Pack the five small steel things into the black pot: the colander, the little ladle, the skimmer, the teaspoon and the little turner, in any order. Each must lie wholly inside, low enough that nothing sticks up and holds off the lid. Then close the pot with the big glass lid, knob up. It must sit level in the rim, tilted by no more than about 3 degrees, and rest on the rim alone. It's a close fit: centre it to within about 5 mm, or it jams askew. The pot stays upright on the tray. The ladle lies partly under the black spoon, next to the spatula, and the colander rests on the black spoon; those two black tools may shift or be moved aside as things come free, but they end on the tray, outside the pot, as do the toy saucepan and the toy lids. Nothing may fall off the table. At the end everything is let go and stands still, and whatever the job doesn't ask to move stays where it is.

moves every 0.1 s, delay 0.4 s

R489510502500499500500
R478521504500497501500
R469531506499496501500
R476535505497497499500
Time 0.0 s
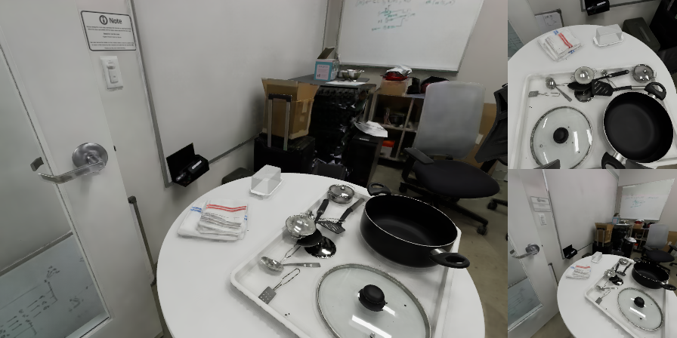C528 R606552355449568553573501568074

R477545504495498497500
R475546504496498498500
R468549504496497499500
R477543502496497498500
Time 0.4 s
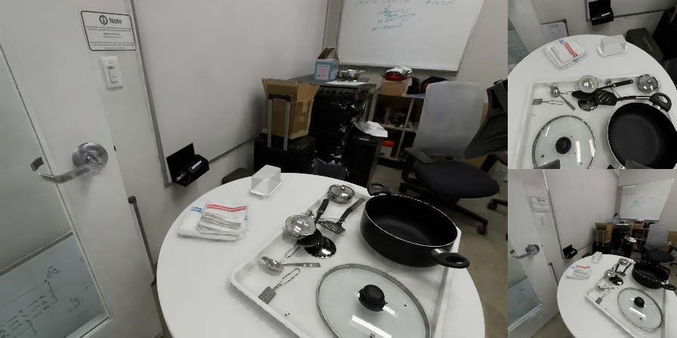C528 R600552357445564554571501571074

R477543502496498498500
R475542503497497499500
R469549503497496499500
R479546500496497497500
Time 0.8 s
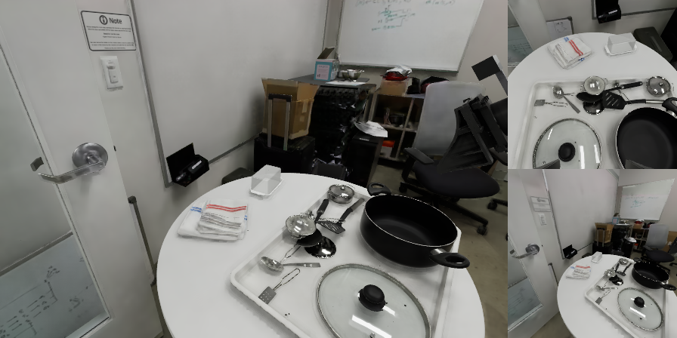C528 R592560359443565551568502573074

R480547500496497497500
R477544500496497498500
R470549501496496499500
R478544498496497498500
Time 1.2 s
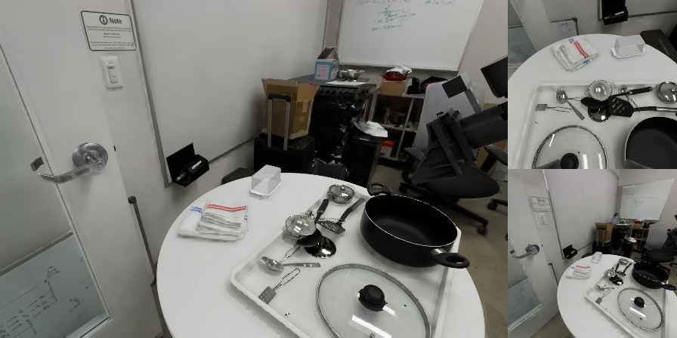C528 R584567362441563550566502575074

R477541499496496499500
R473536501497496501500
R466542502497495501500
R473535499497496500500
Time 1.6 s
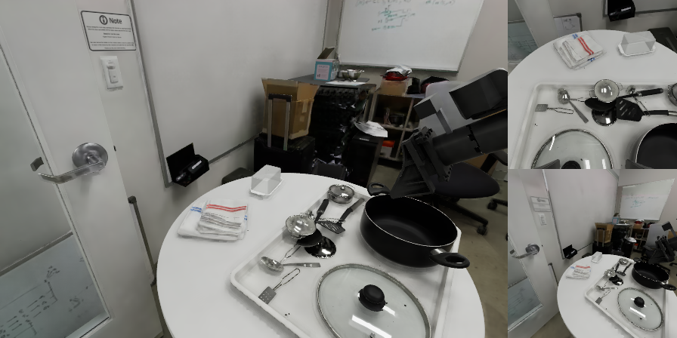C528 R577577363440564548564502577074

R472533499497495501500
R470531501498495502500
R463536504498495503500
R473533500497496501500
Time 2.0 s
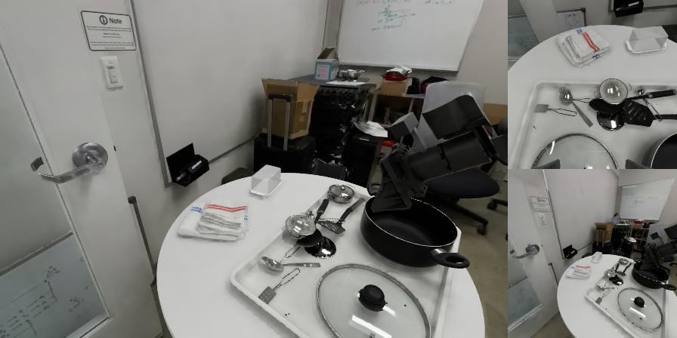C528 R570587365439565545562503579074

R475536497497495500500
R472536499497495500500
R465540502498494501500
R475536498497495500500
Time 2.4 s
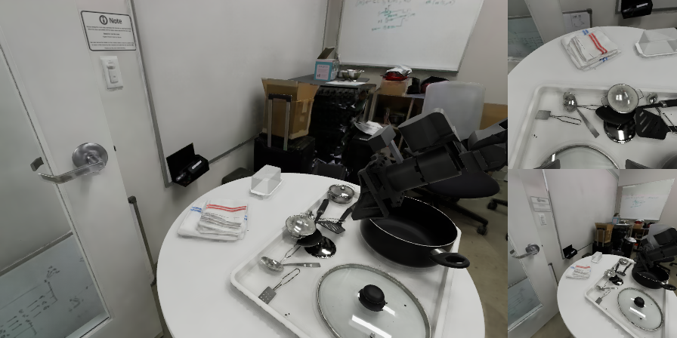C528 R561594367436564544559504580074

R478539495497495499495
R475540496497494499495
R467544500497494500500
R477539497497494499500
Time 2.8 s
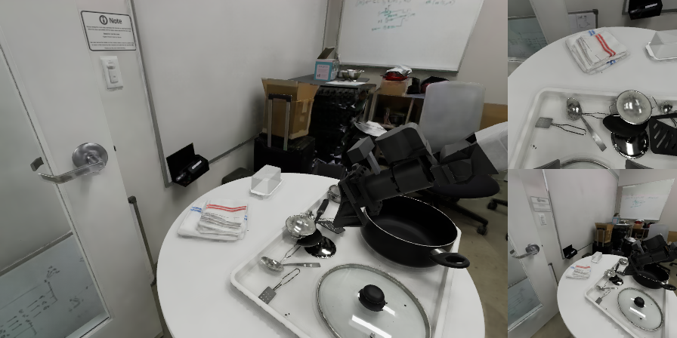C528 R553601369434562542557505582074

R480542495496494498500
R478543495497494498500
R470547498497493499500
R480543493497494498500
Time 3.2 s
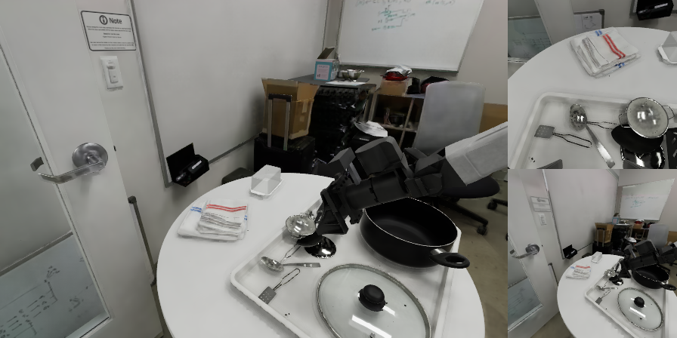C528 R544608371432561540554506584069

R483547491497494497500
R484546492497494497500
R480545495497494498500
R484545494497494497500
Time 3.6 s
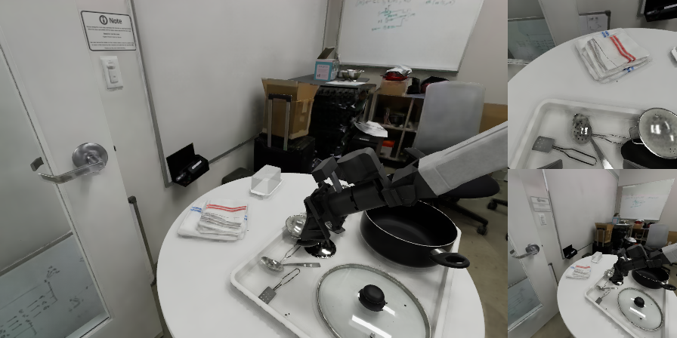C528 R535614373429560537551507585069

R492540491497494496500
R496539490497495495500
R499538489497496494500
R499539489497496494500
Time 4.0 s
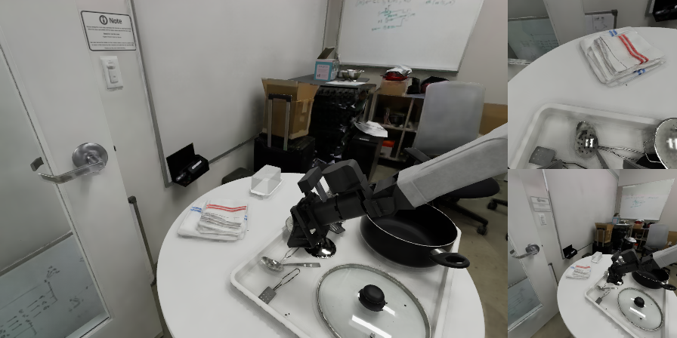C528 R528621375427558535549509587069

R502542488496496493500
R505543487496497492500
R506544487495497492500
R506544487495497492500
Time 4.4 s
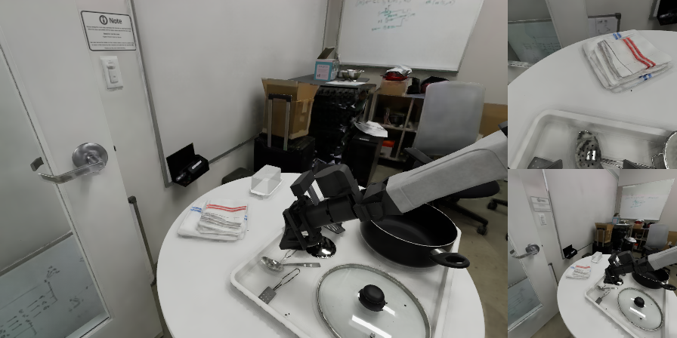C528 R524623376425556535547509588069

R506543487495497492500
R509541486495497491500
R511540485495497491500
R512538485495497491500
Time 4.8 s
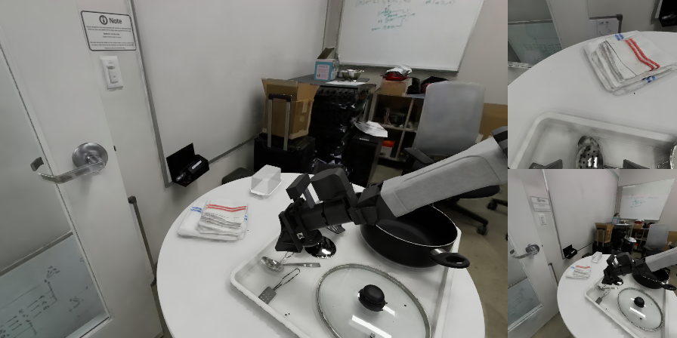C528 R521625376424555535547509588069

R512537485495497492500
R512537486495497492500
R512537485495497492500
R511535486495497492500
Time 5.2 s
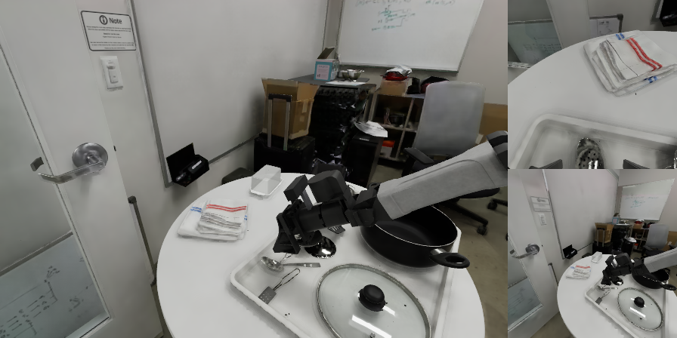C528 R520627377424555535547509588069

R509526489496498493500
R505512494498499496500
R500498500
R496490504
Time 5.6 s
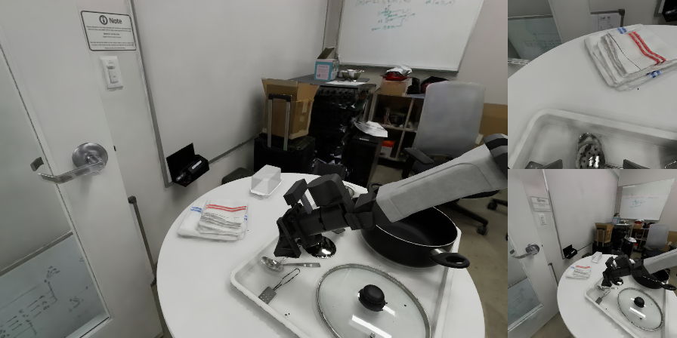C528 R522631375425558533546509588069

R496490504502500503500
R495490504502500503500
R496490504502500503500
R496490504502501503500
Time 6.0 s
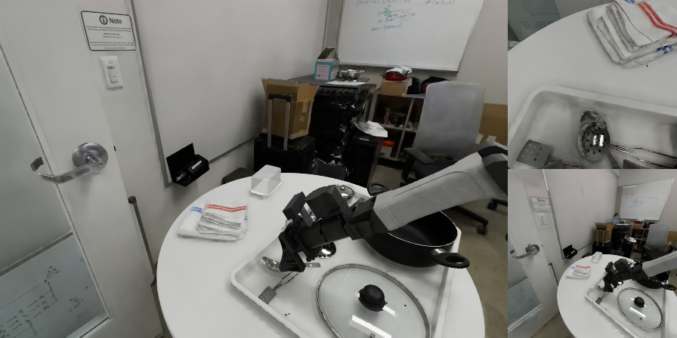C528 R525639372429564529545509589069

R496490504502501503500
R496491504
R497492503
R498493502
R499494502
R500495501
R501496501
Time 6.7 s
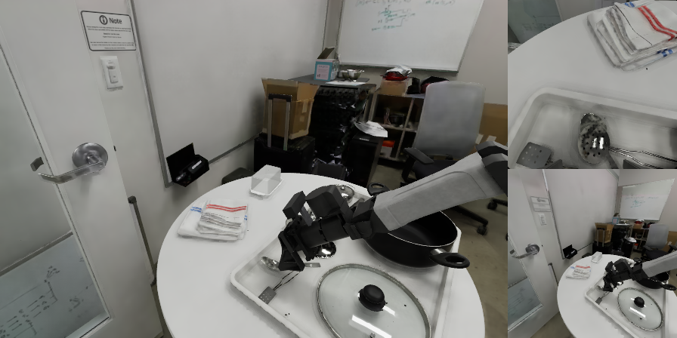C528 R524638372428563529545509589069

R501496501
R501496501
R501497501
R501498500
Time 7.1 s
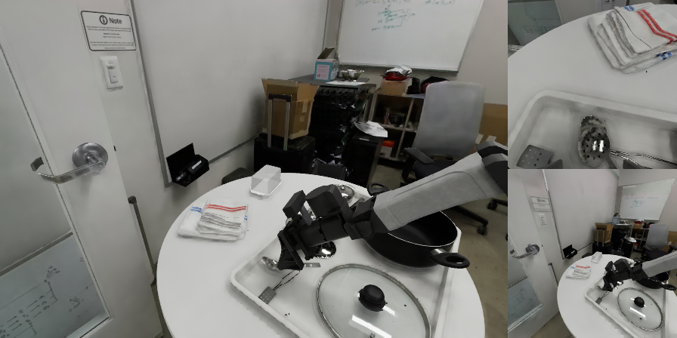C528 R523637372428562530545509589069

hold
hold
hold
hold
hold
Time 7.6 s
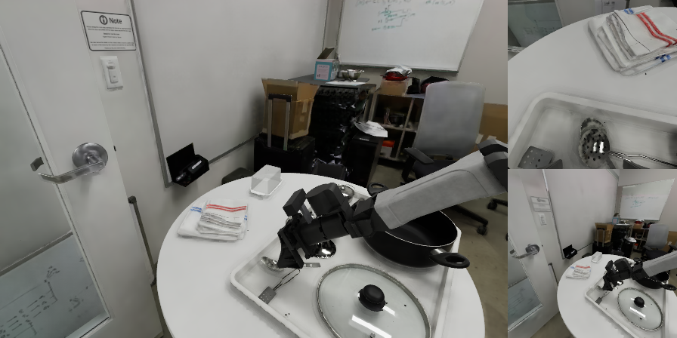C528 R523636373427562530544509589069

R492509504
R485515507
R484517507
R490534503498500497500
R502554495495500491500
R507566492493500489500
R511565490493500488500
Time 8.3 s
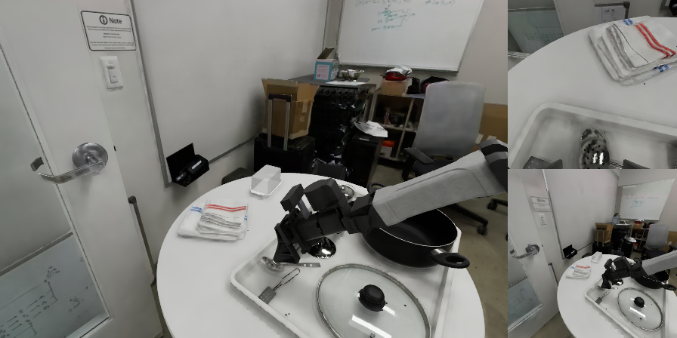C528 R519631375424557532544509589069

R512558489493500489500
R511550490495500491500
R510545491496500493500
R510544491496500493500
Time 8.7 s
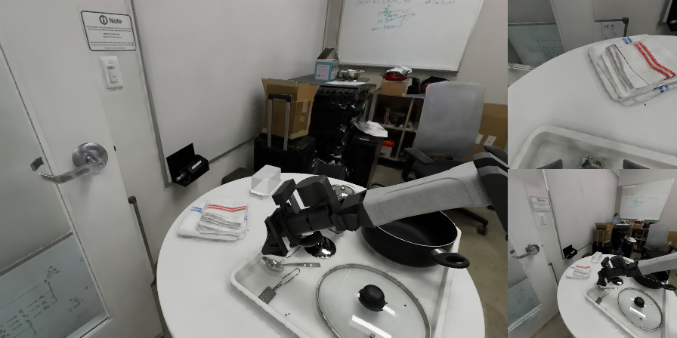C528 R513632379423554533544508590069

R509546491496500493500
R510544491496500493500
R511543490496500493500
R512541489496500493500
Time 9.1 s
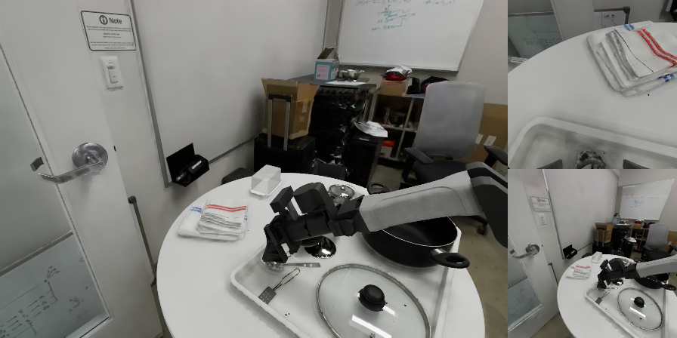C528 R514637378424557532544509589069

R512540490496500493500
R512540490496500493500
R512540490496500493500
R511537490496500493500
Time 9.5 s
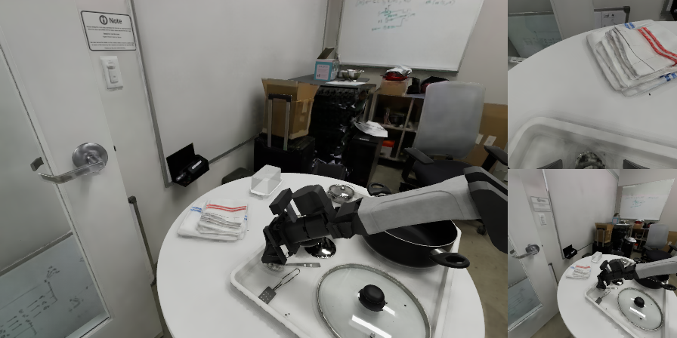C528 R513638379424557532544508589069

R510530492496500494500
R506516495498500496500
R502503499
R502505499
R502506500
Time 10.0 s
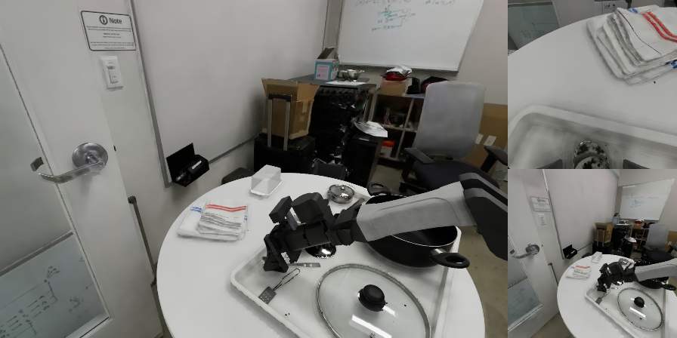C528 R515646377426560531544509589069

R502506500
R502506499
R502506499
R502506499
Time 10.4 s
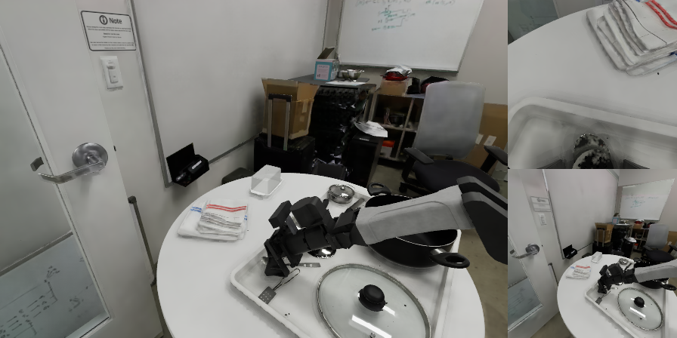C528 R516647376427562530544509589069

R502506499
R502506499
R503506499
R503506499
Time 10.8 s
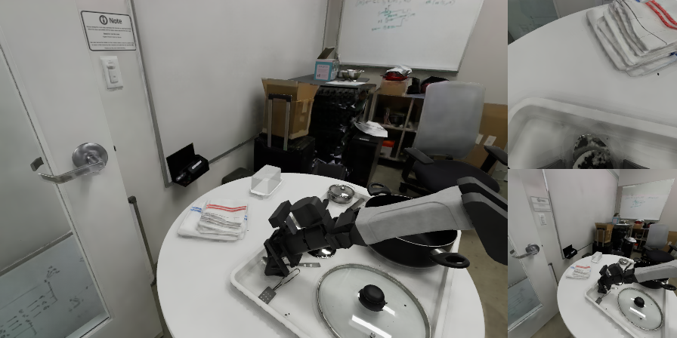C528 R516647376427562530544509589069

R502502499499500499460
R500499500499500499460
R500499499498499500460
R499498497498499500460
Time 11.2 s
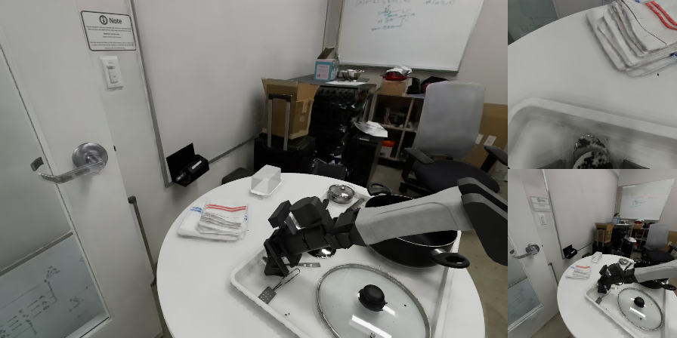C528 R516647376427561530544508589069

R499498497498499500460
R499498497498499500460
R500499497
R499498497
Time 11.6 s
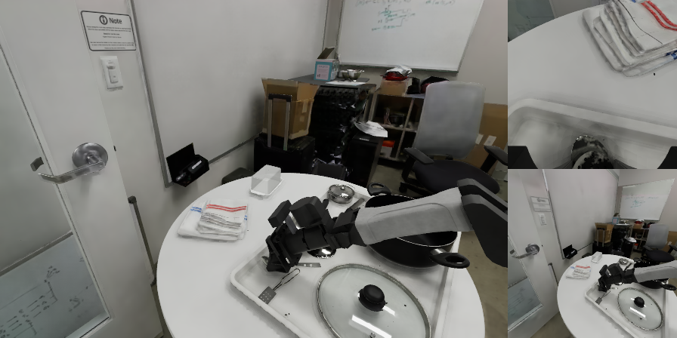C528 R516647377428562532546507589043

R499499497
R499498497
R499499497
R499498498
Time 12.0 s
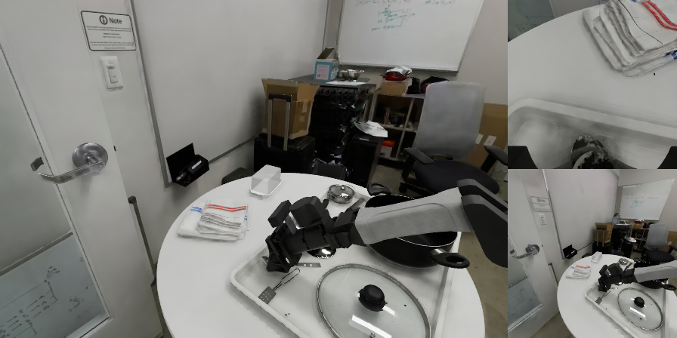C528 R516647377428562532546507589043

R499499498
R499499498
R499499498
hold
hold
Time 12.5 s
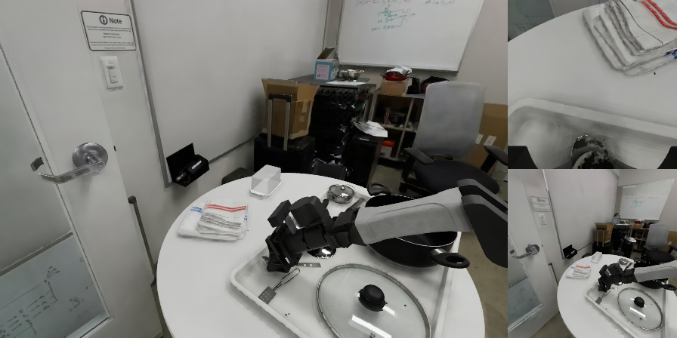C528 R516647377428562531546508589043

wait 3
R494489503501499504490
R488479506503500507490
R483462508505500510490
R478446510507500512490
R473439504507500512490
R468432498507500511490
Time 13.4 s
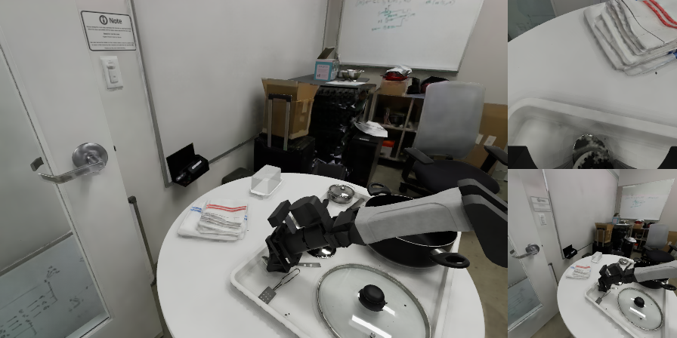C528 R516647377428562531545508589043

R469434500508501511490
R472435503509501510490
R471422505509502510490
R475423512510503510490
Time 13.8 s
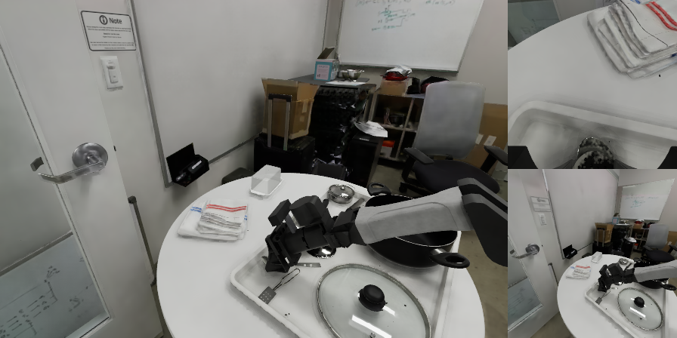C528 R514646375426561529544511589043

R477423517510503510490
R477425520511503511490
R479430521511503510490
R480434520511503510490
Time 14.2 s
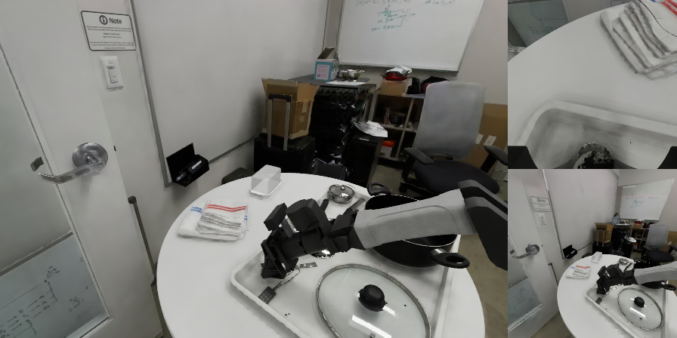C528 R512646370426562526543513590043

R476422514511503510490
R477425513511503510490
R482417510509503509490
R491416508508503507490
